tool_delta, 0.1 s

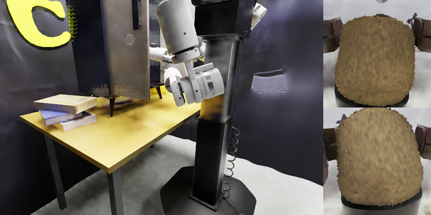R -174 -36 1287, -77 -16 61, 62 1 78, 101. L -291 -44 1119, -77 -17 62, 63 -1 78, 102. Camera 362, 0 31 95, 100 0 0

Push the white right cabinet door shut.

R543502491503515500500 L543501488500511500499
